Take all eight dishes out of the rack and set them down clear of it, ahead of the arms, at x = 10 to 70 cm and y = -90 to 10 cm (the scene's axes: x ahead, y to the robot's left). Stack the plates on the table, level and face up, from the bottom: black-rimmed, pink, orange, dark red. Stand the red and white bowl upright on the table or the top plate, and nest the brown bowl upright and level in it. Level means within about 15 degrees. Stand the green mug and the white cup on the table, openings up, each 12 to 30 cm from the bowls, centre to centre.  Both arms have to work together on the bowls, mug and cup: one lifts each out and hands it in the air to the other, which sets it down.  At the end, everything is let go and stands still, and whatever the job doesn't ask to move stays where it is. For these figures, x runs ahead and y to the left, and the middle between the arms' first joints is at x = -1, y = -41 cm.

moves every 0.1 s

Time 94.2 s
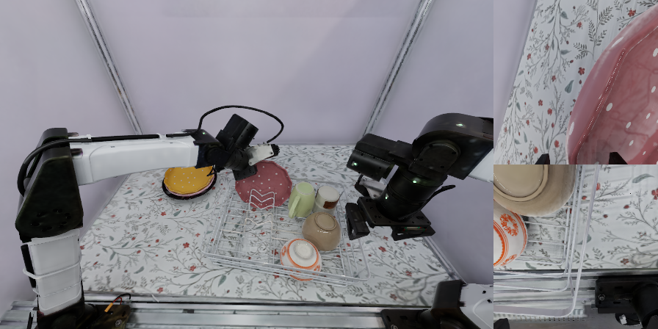C540 R567599309500600499600500497094 L500600376535568564530557423039

hold
hold
hold
L500501501499500500490
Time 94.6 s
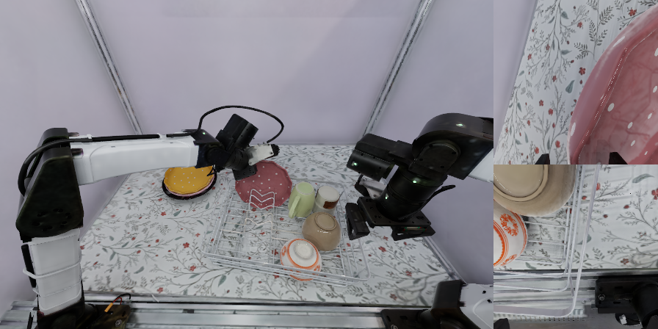C540 R567599309500600499600500497094 L500600376535568564529557423038

L501502503499500500490
L500502503499500500463
L500502502499500500470
L499501500499500500484
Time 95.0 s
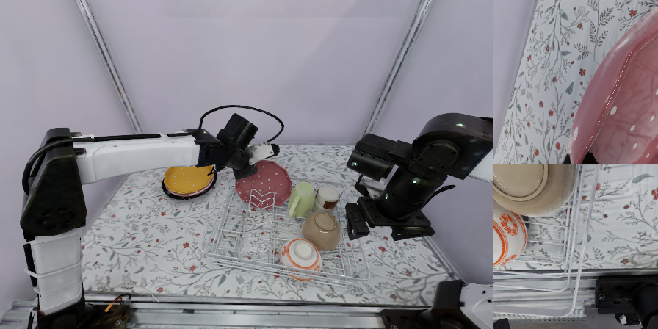C540 R567599309500600499600500497094 L501600377536568564529557423008

L500501500500500500493
L499501500500500500492
L499501500500500500492
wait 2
L499493495506500499492
L498484491513500498492
L498473486518500497492
L495462485522498497492
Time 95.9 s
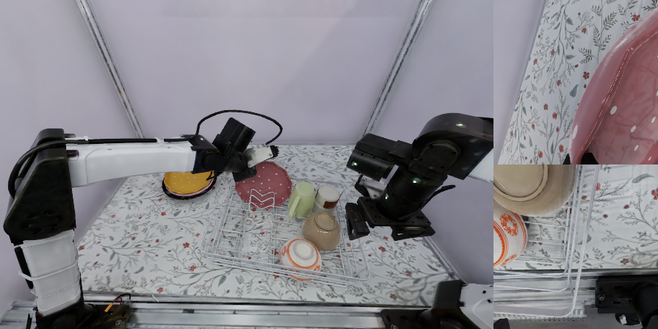C540 R567599309500600499600500497094 L500599375538563568530561427008

L495449488521498498493
L496436492520499497493
L496436497517498496493
L496425500515497494494
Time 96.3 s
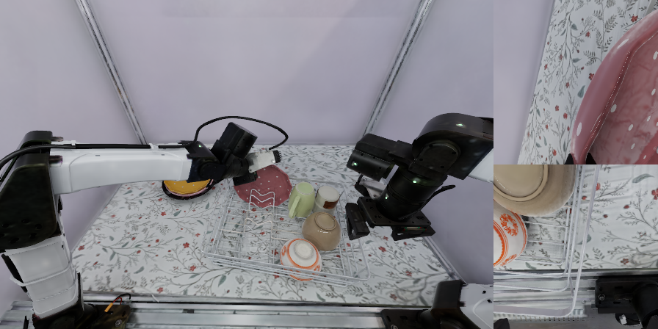C540 R567599309500600499600500497094 L501596371537559572523569431006

L496428502514496492495
L497415504514496491495
L498420503513497489495
L499424503513497488495
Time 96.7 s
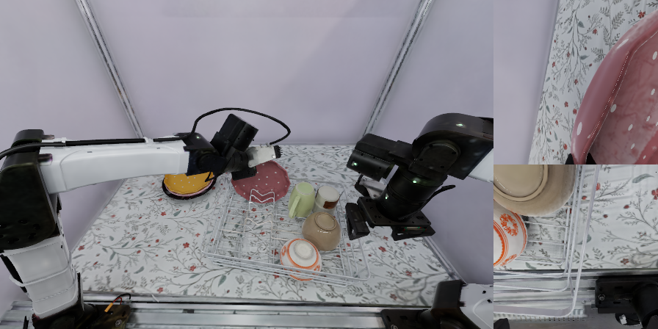C540 R567599309500600499600500497094 L500591372535558573521571433006

L500419502513497487495
L499426501512497488495
L499427502512497487495
L497419503511496486495
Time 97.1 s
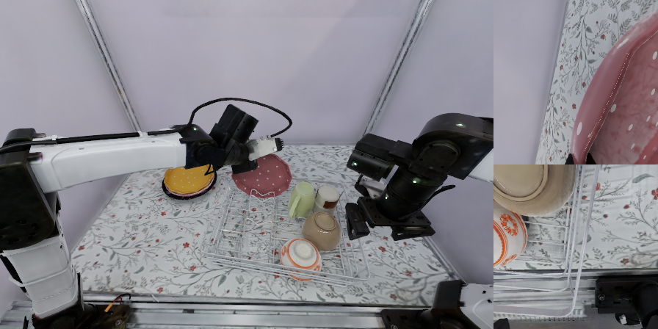C540 R567599309500600499600500497094 L500586372535557574521572434006

L496427501510496487495
L494414502509496486495
L494424503510496486495
L492426502508495487495
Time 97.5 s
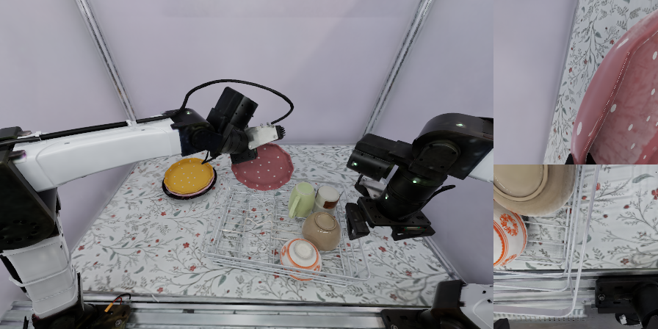C540 R567599309500600499600500497094 L500576373536556575523572435006

L480432504503491485495
L468434505498488483495
L457441507493484480495
L450451508490483478495
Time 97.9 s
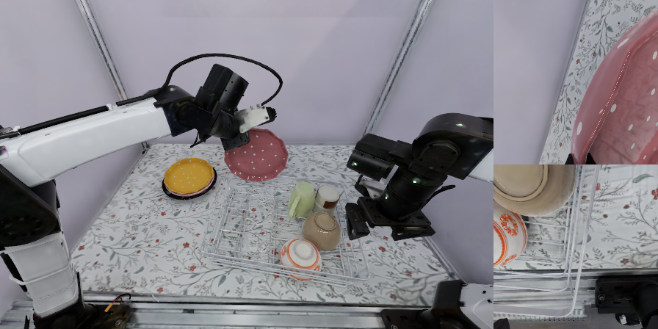C540 R567599309500600499600500497094 L492568376532559574533567433006

L461460502492486481495
L462462498492487480495
L463458495492487478495
L472453495496489478495
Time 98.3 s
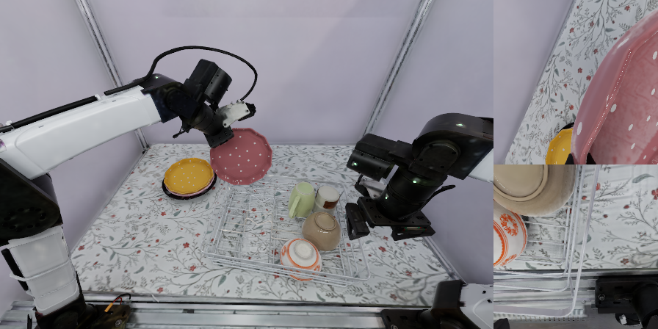C540 R567599309500600499600500497094 L480572378524570567545553428006

L467452497496487477495
L462453499496485476495
L470454497498488478495
L468459498496487478495
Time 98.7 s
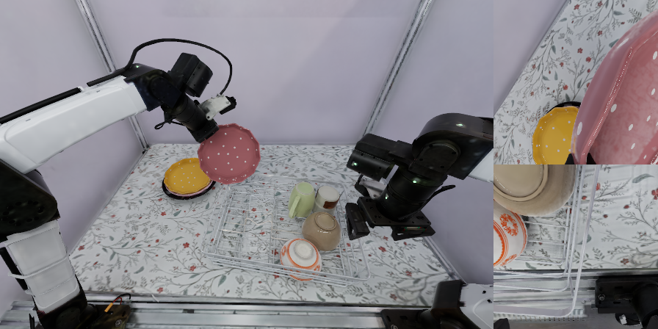C540 R567599309500600499600500497094 L469572381521576562559540430006

L467462499495487478495
L477462496497490479495
L473467498496489479495
L472471498495488479495
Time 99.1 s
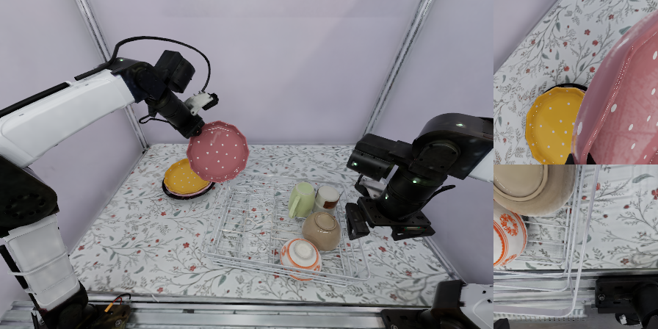C540 R567599309500600499600500497094 L458574383520581555571527435006

L481470496497491480495
L477474498495489481495
L476478499494488481495
L485477497496491482495
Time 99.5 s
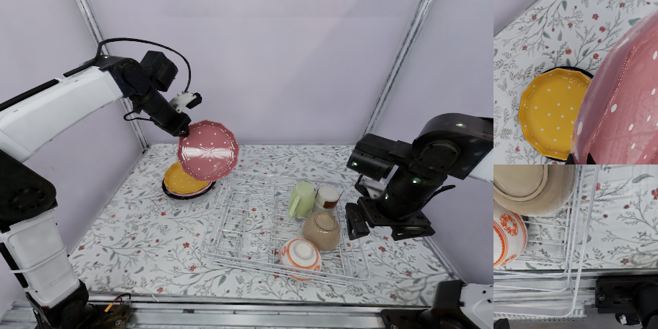C540 R567599309500600499600500497094 L448576384521585549581513443006

L482485500494489481495
L482492502492489481495
L490492501493492482495
L487500503491490483495
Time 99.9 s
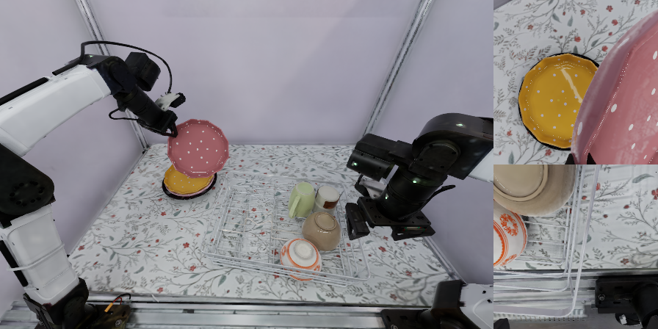C540 R567599309500600499600500497094 L438578386523587544588500453006

L487507504489490482495
L494502502491492483495
L491506502489491482495
L490510502488489482495
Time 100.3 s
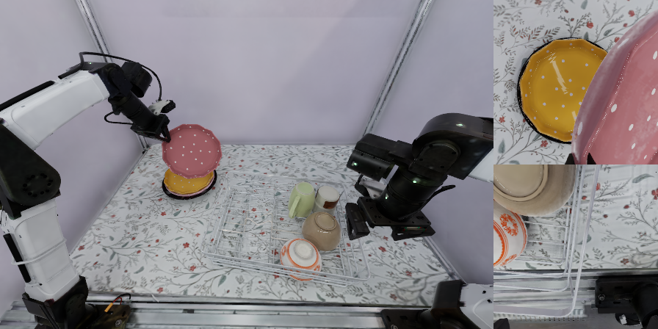C540 R567599309500600499600500497094 L430585388525590536593488464006

L498505500490492483495
L496509501489491482495
L495512501487490481495
L501507499490492482495
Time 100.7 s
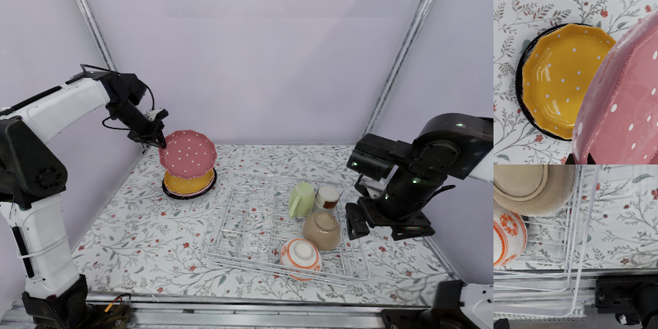C540 R567599309500600499600500497094 L424593390529592528595477477005

R485502502 L500510499489491482495
R471504503 L501510499489491482495
R463505505 L505509497489492482495
R456504509501502502468 L504515497487491481495
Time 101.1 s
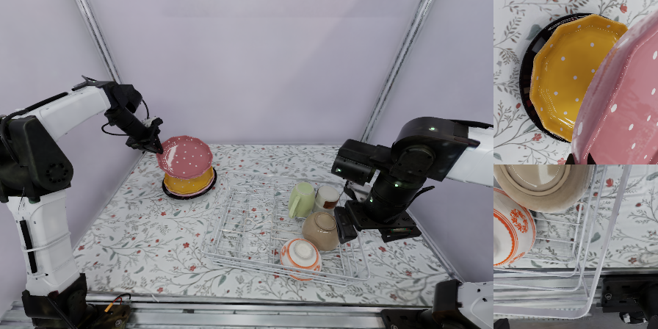C540 R560601309503600496600497500088 L418600392533592522594469490005

R453502511502504503468 L504518497486490481495
R455500509502504503480 L506515496487490481495
R453503508502503503500 L509517495486490481495
R455505507502503503500 L511518494487491481495
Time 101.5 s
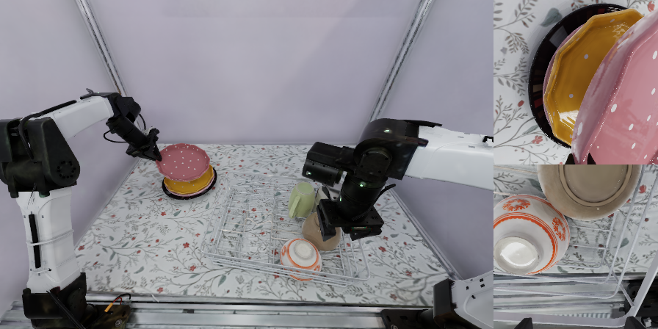C540 R548603311503600497600497500063 L414610394537592515592462504005

R459506507502503503500 L514516494488492481495
R466510506502503503500 L516515493491494483495
R474513505501503503500 L517511494493495485495
R479513504501502503500 L518506494496497486495
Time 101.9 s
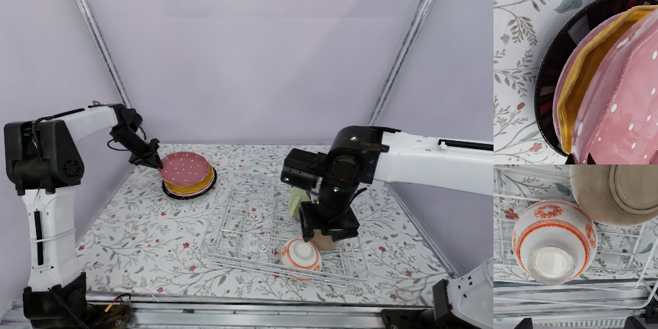C540 R539606312503600497600497498063 L413619393541591509590458513005

R482512504501502503500 L519501495497498486495
R484512503 L518499495498498486495
R488510501 L518496495498498487495
R492510500 L517495494498499487495
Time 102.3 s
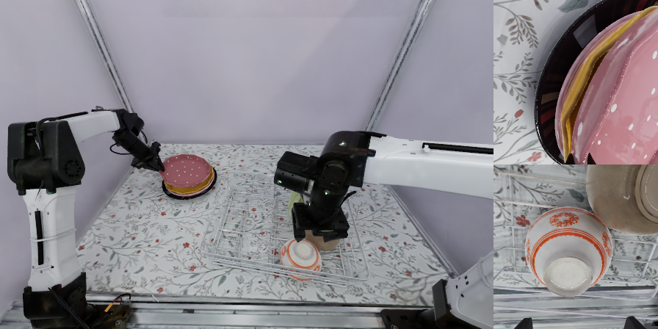C540 R536609313501600499600499498063 L414622393542590509589457515005

R495511499 L517494494498499488495
R497513498 L516496494498499488495
R497515498 L516498494498499489495
R497514498 L515497494498499489495
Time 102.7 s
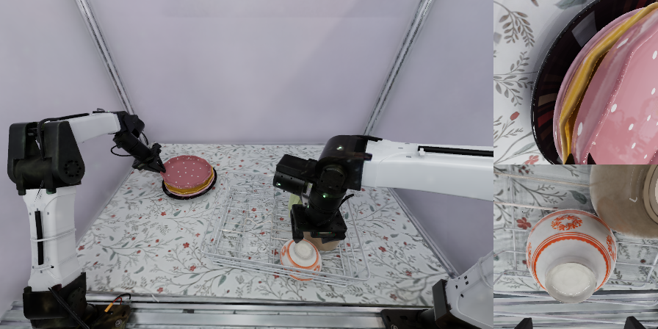C540 R535611314500600499600500497063 L414623393544589509588455515005

R496511498 L514495495498499490495
R497508498 L513493495498499491495
R497506497 L513493495498499491495
R498506497 L513493495498499491495
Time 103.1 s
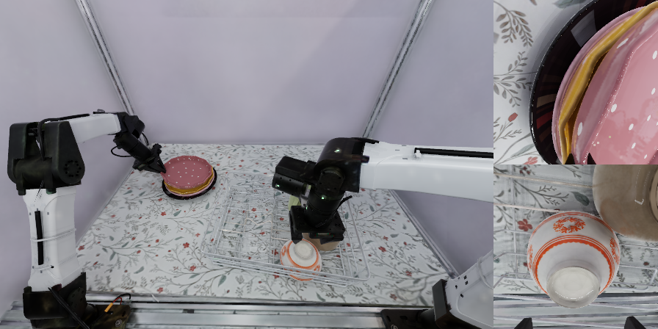C540 R535612314500600499600500497063 L415624393544589509588455515005

R499506497 L513493495498499491495
R499505497 L513493495498499491495
R499503498 L512492496499500492495
R499501499 L511492497499500493495
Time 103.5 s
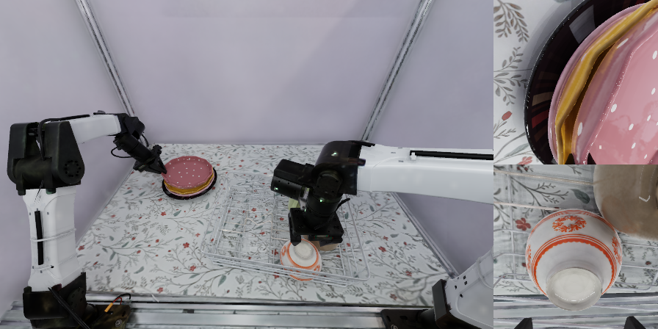C540 R534613313501600499600499497063 L415624392547588508586453517005

L509492498500501494495
L507493498500501496495
L504494498
L502495498
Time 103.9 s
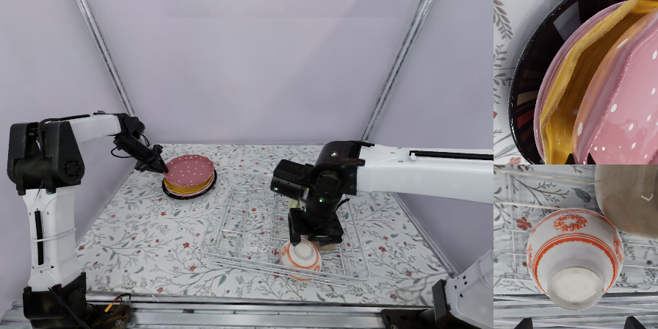C540 R534613313500600498600500497063 L418623392551585508584448518005

L501496498
L500496499
L500497500
L499496501
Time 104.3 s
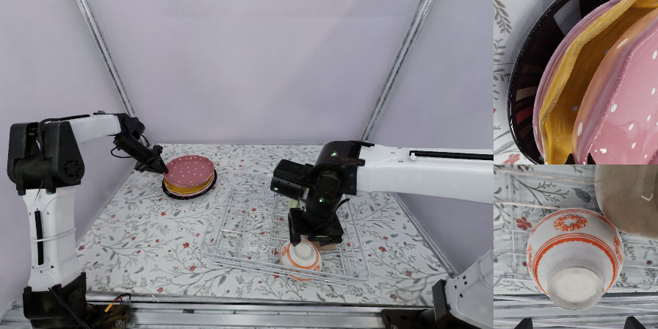C540 R534613313500600498600500497063 L418623392551585507584448518005

L499496502
L499497502
L499496502
L499497502
L499497502
L499497502
L499497502
L499497502
L499497502
R500507500 L498502502
R500513500 L498506501502500500495
R499517500 L497508501
R497516501 L498511499502500500495
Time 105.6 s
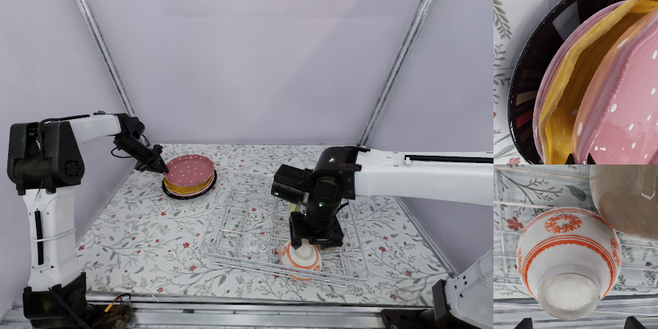C540 R535617312502600497600498497063 L418623393551585509584448517005

R494513502 L498513496
R494510502 L498512495
R494509501 L497512496500500499495
R495510501 L497513496
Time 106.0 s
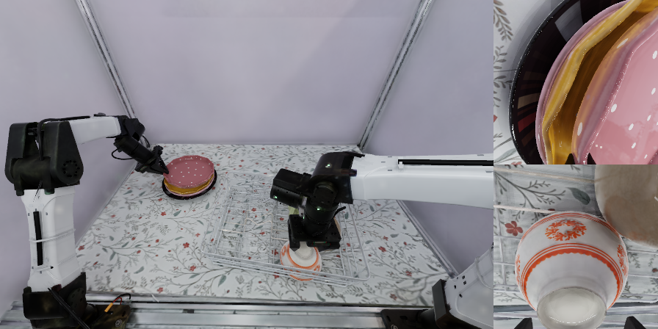C540 R535620313501600498600499497063 L418624392551585509584448516005

R496511500 L497515496
R496510500 L497514496
R496506500 L498513496
R495503500 L498512496
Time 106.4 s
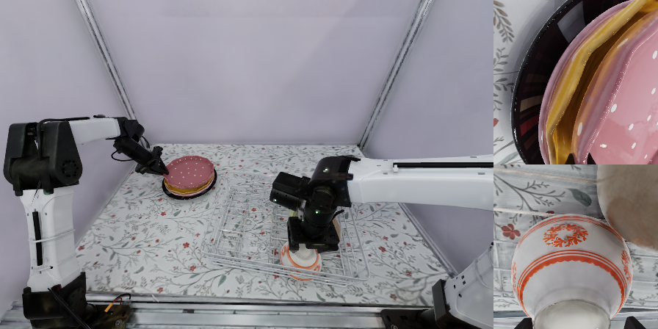C540 R535622313501600498600499497063 L417625392552585510583447516005

R496502500 L498512496499499500514
R497502499 L498511496499499500513
R497502499 L498511496499499500512
R498502499 L498512495
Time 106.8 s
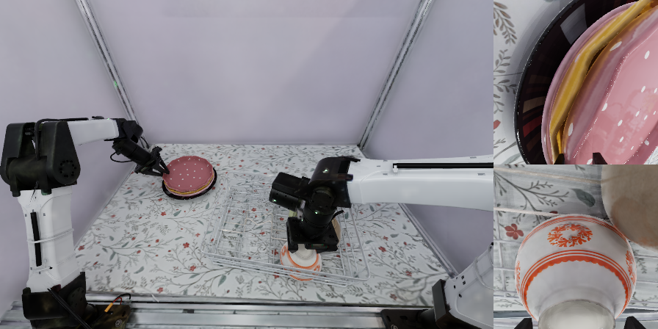C540 R534622313500600498600500497063 L417626392553584512582446516018

R499502500 L499510496
L498507496
L498507497497500502500
L498507497497500501500
L498507497497500501500
L498507497497500501500
L499506497
L499506497
L499506497
L498506497
L498506497
L498506498
L499505499
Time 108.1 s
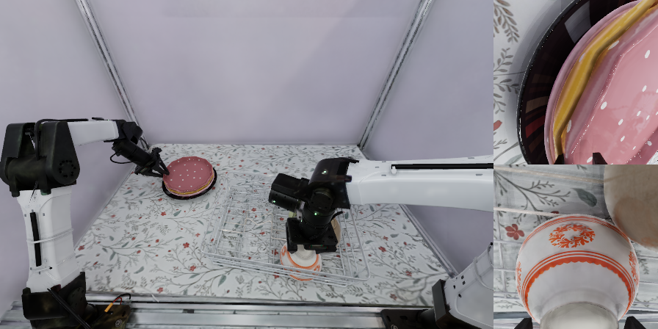C540 R534622313500600498600500497063 L416626392553584512582445516018

L499505499
L499504500
L499504500
L499504500
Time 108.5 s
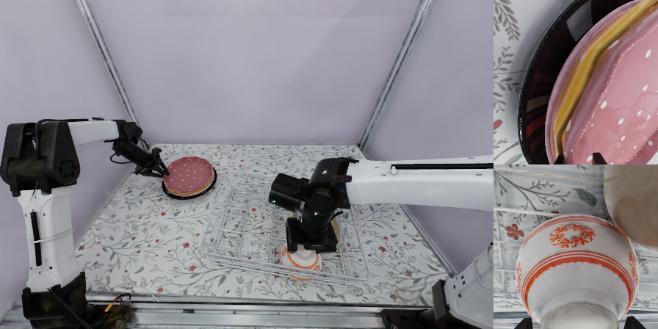C540 R534622313500600498600500497063 L416626392553584511582445516018

L499504500
L499504500
R500500500501500500460 L499503500
R500500500501500500460 L499503500
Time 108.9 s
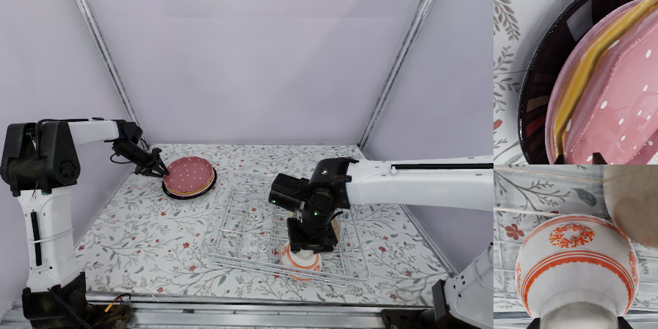C540 R534622313500600498600500497048 L416626392553584511582445516018

R500500500501500500460 L499503500
R500499500501500500460 L499503500
R500499500501500500460 L499503500
R500499500501500500460 L499503500
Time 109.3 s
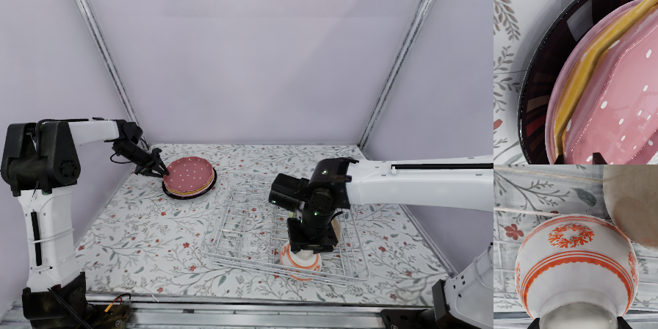C540 R534622313500600498600499497048 L416626392553584511582446516018

L499503499
L499503499
R503493499499499498490 L491491497
R506487498498499496490 L484478495
R507485498497499495490 L483474495
R505476501497499494490 L483461493505501500500
R503468504497499494490 L486453491510503499500
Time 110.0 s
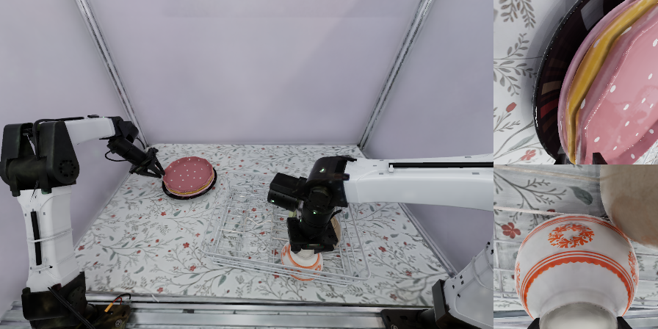C540 R534621313503600497600497497048 L413625390553584507582446518018

R504455505496498494490 L499449484517506497500
R507447505495498495490 L510442479523509495500
R503448508497499499490 L519445478526510493500
R498452512499500503490 L523449486527510492500
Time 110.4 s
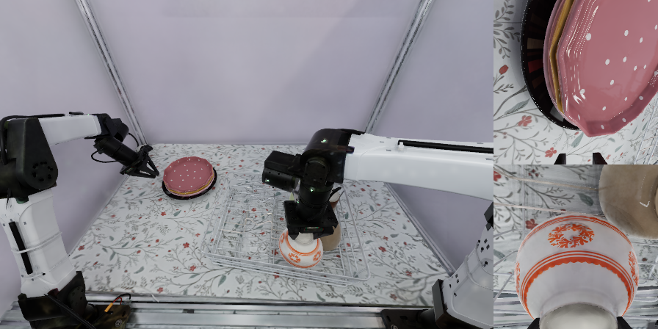C540 R532609315504600498600496498048 L413617381555583510582444510018

R493456516502501507490 L525458491527509492500
R494468513501500506490 L520468497521507493500
R496468511500499510490 L525467493523508492500
R498465509499499513490 L531462490527510491500
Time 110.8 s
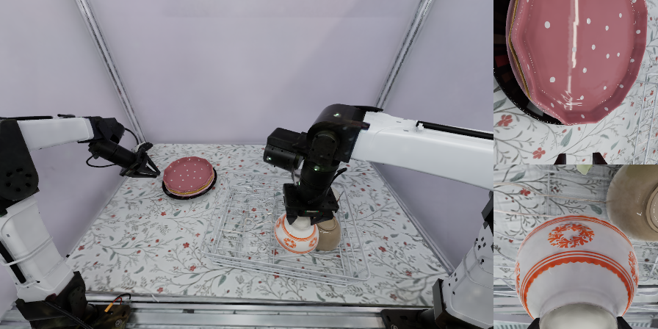C540 R529599319497600501600503496048 L418613376560578519580440496018

R495463510498499519490 L536459480530512490540
R490459511499498526490 L540453480534513489540
R485458511501497531490 L540451483536514489528
R481457511502497535490 L540454483535514488500
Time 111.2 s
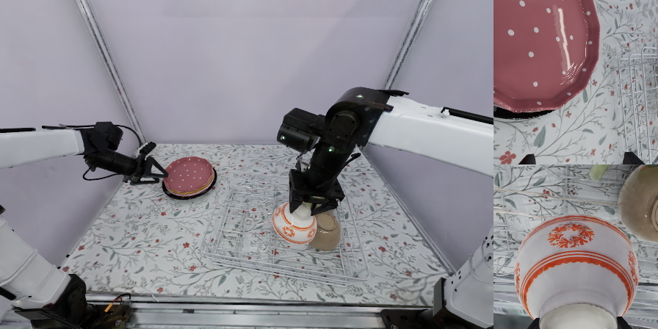C540 R529592323481598499598519494048 L427607367567569527574438476059

R477461512503496536490 L539456482534514488500
R474465513502496536490 L539457481534514488500
R470467516503496536490 L539456480534514488500
R467465518504495537490 L539455479534514488500
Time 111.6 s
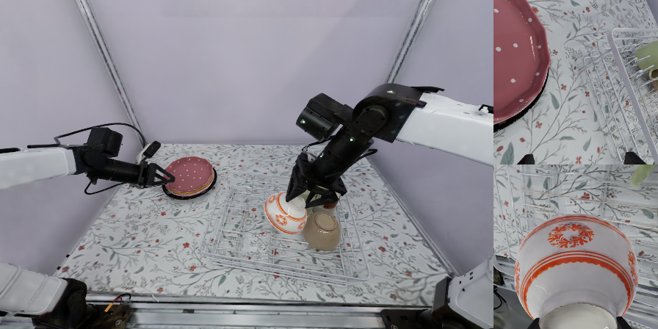C540 R525588326458591498590542492048 L437603359575557533566441453060

R466463519505495539490 L539455478533514487500
R465460519506495540490 L539456477532513487500
R465458520507495541490 L538456476532513487500
R464456521507496541490 L538455475531513487500
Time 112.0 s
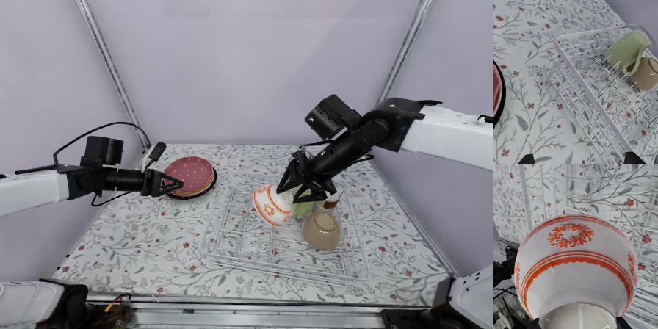C540 R519587330436577498577563491048 L448598351583544535555450432060

R463455522507496542490 L536454475531513486500
R464454522508496543490 L536454474531513486500
R465454522509496543490 L535455473531512486500
R466451522510496544490 L534455471531512486500
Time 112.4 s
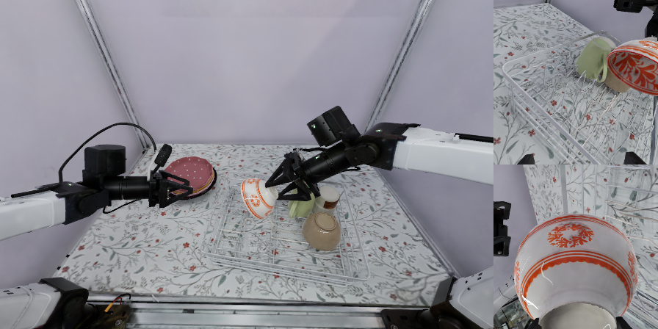C540 R511589335418558499557581487048 L459593343591530530540463416060

R467448522511496544490 L531454473531510486500
R470447521512496542490 L527456477529508487500
R476450519512495536490 L520459483525505488500
R480456517512495531490 L515462485522504489500
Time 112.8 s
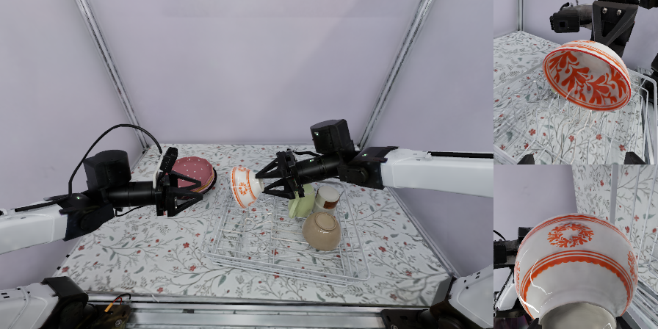C540 R504586340406534501533593487048 L468587336595518524528477407060

R485460514512496527490 L511466487520503490500
R488463511512496524490 L510469487518503490500
R491465509511496522490 L508471488517502491500
R493465508511496520490 L506473489516502492500
